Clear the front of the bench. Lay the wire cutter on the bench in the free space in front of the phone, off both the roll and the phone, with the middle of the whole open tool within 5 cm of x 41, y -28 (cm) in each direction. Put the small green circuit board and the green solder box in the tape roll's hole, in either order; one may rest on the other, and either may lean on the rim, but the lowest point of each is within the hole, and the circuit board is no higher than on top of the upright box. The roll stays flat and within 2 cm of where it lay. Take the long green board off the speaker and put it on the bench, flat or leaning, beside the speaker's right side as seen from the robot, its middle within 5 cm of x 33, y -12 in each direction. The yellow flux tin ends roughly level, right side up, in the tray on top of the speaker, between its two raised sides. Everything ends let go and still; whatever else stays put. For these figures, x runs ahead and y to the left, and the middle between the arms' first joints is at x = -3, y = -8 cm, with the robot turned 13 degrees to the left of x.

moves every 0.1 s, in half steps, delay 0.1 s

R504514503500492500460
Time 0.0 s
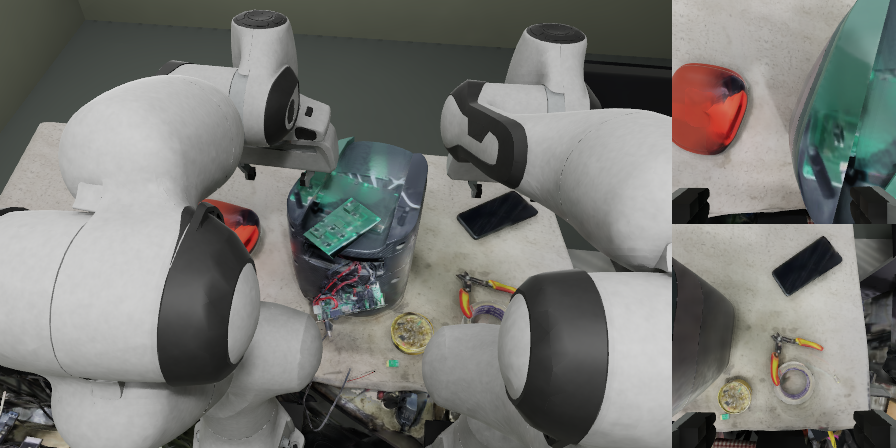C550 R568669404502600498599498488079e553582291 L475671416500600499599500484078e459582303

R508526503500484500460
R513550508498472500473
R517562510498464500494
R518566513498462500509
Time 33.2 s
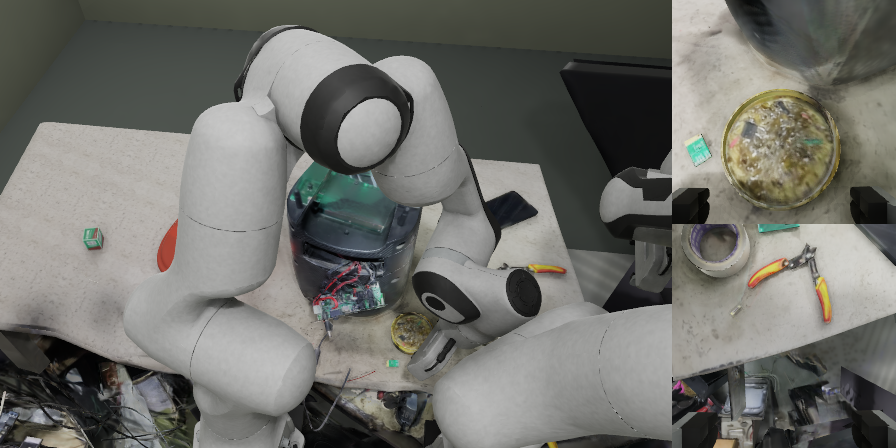C550 R630701395500600500532500595077e590585304 L542737377468592524560500580078e495591370

L497514504
L495512505
L495514505
L495514505
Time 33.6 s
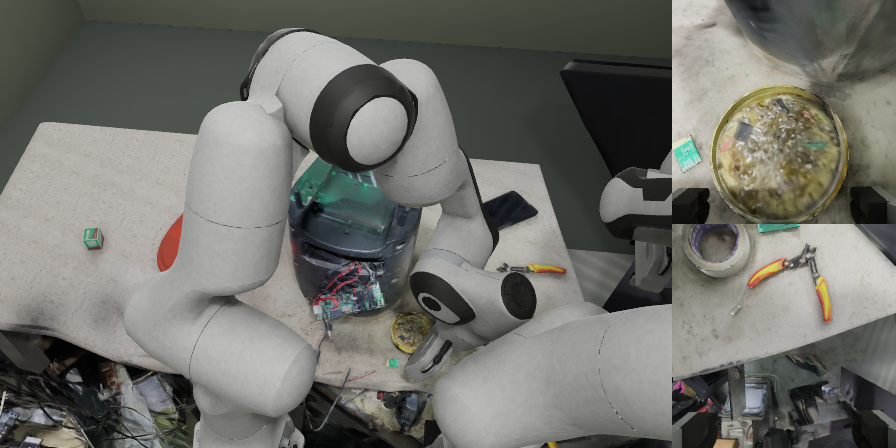C550 R630701395500600500532500595077e590585304 L541740378468592524560500580078e497593372

L497510506
L499506504
L502502500
L502502498500500500495
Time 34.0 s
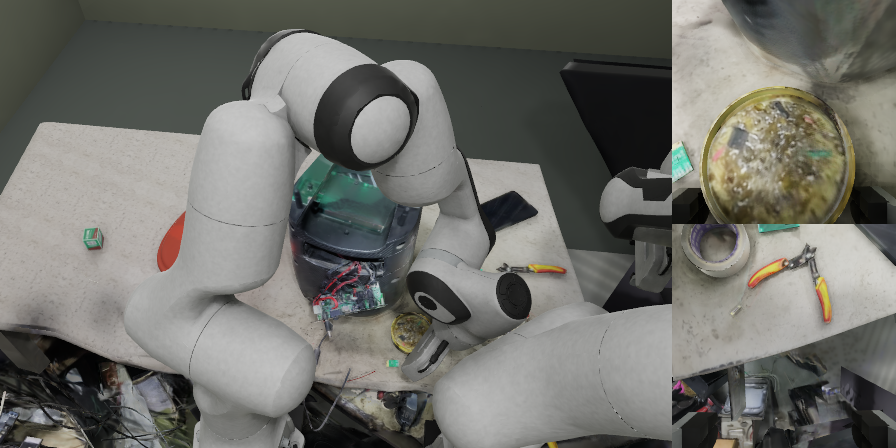C550 R630701395500600500532500595077e590585304 L541741379468592524560500580078e497594373

L502502500500498500495
L500502500500498500493
L500502500500500502493
L500500500500500502495
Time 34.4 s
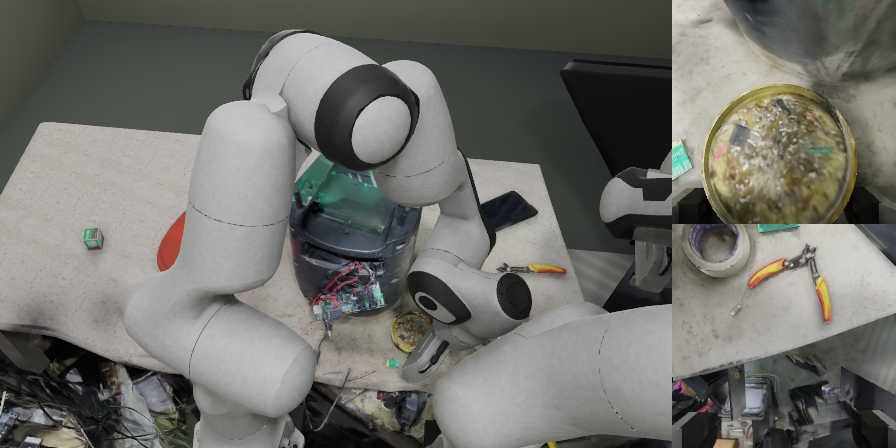C550 R630701395500600500532500595077e590585304 L541741379468592524560500580071e497594373

L500500500500500500495
L500500500500500500506
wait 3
L507478495
L514454490
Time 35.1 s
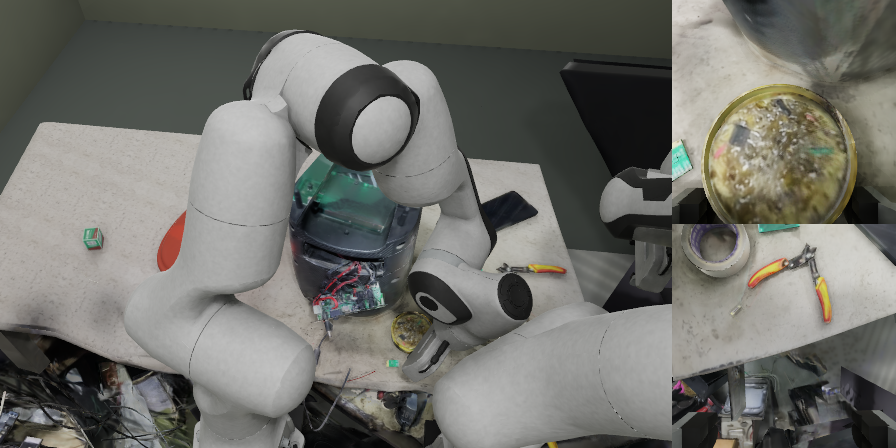C550 R630701395500600500532500595077e590585304 L541741378468592524560500580070e496593372

L512410498500502500500
L503384508
L496374512500502500500
L495380503
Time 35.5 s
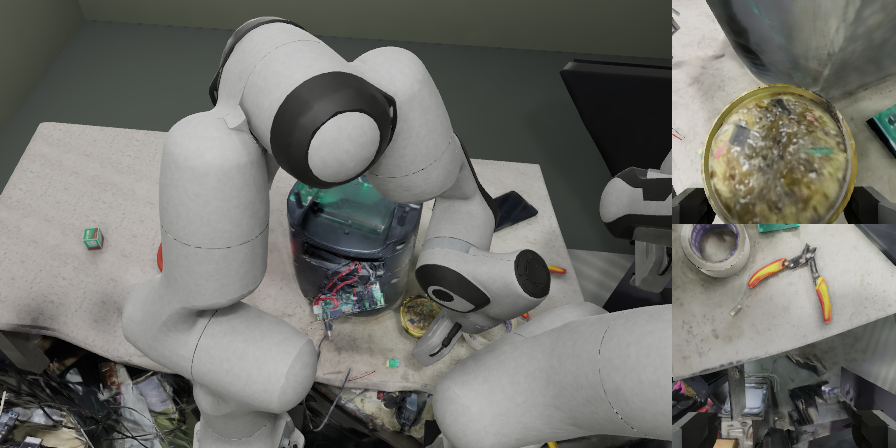C550 R630701395500600500532500595077e590585304 L544724379469592524561500579070e488584357

L497382492500504502500
L497380492
L499380490
L500384488498502502500
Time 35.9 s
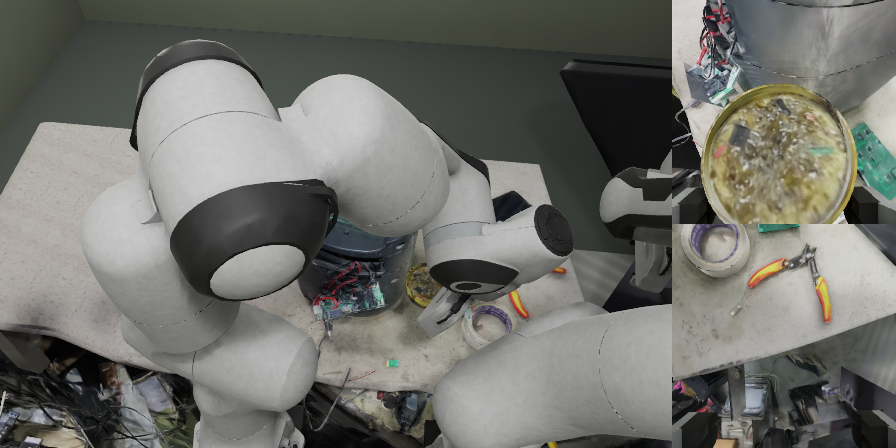C550 R630701395500600500532500595077e590585304 L544699379469592526563499578070e476577327

L492386501
L482388512498504500500
L467422532
L458456539
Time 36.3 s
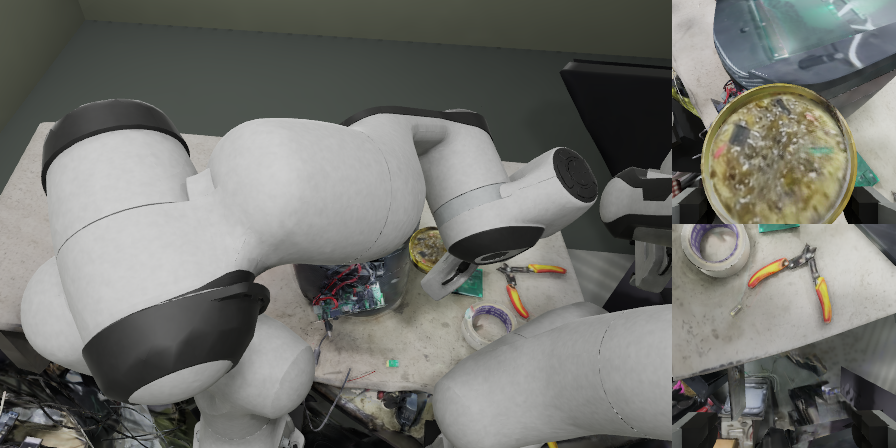C550 R630701395500600500532500595077e590585304 L542676380469592526565500576070e465579311

L467488532
L469492536502502500500
L464494543
L450498556502502500500
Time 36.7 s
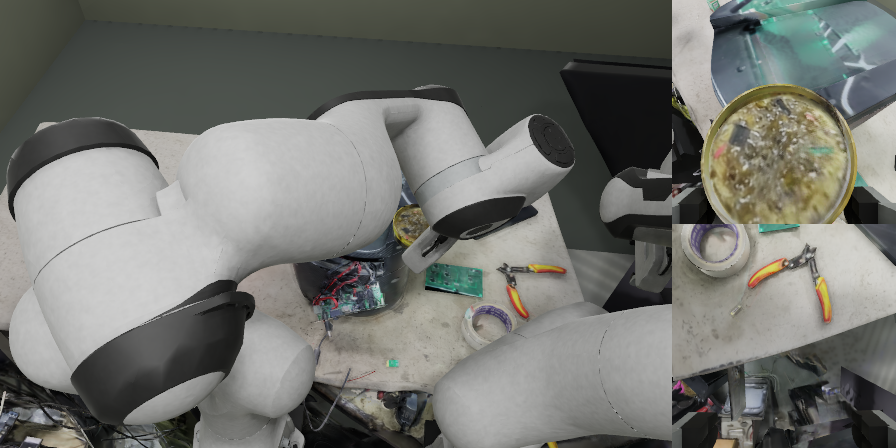C550 R630701395500600500532500595077e590585304 L535672388469592526565501576070e462580308

L450502558
L454500552500504500500
L454498554
L452498556
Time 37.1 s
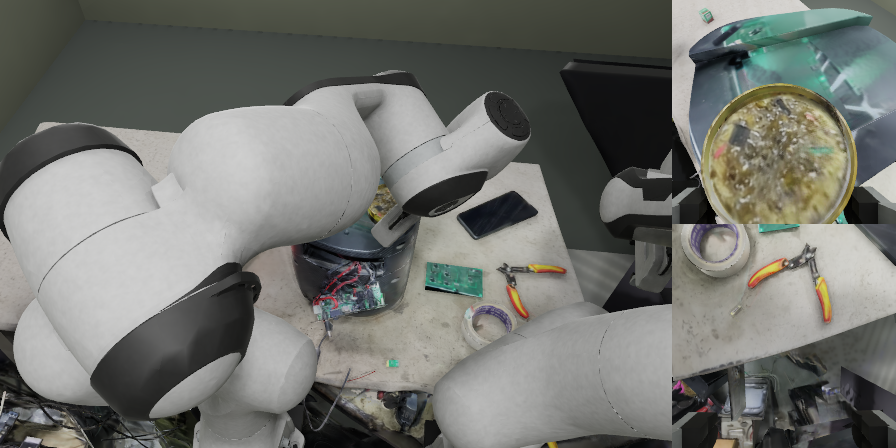C550 R630701395500600500532500595077e590585304 L525673399470592526566501575070e462580308

L454500554
L474502531
L478506525502502500500
L478510525
